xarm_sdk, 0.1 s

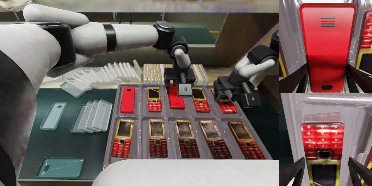R 429 -278 90, -1 0 -100, -3 100 0, 66. L 453 -80 110, 0 0 -100, 2 100 0, 55. Base. Camera 63 61 500, 70 0 -72, 0 -100 0
right.set_servo_cartesian([428.7, -278.1, 89.7, -179.8, -0.4, -178.4])
right.set_gripper_position(628)
left.set_servo_cartesian([452.7, -79.5, 109.9, 179.8, 0.2, 178.7])
left.set_gripper_position(518)
base.move(0.0, 0.0, 0.0)

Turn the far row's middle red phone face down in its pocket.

right.set_servo_cartesian([429.6, -274.7, 89.8, -180.2, -0.3, -178.1])
right.set_gripper_position(735)
left.set_servo_cartesian([452.4, -80.3, 110.4, 180.0, 0.1, 178.8])
left.set_gripper_position(419)
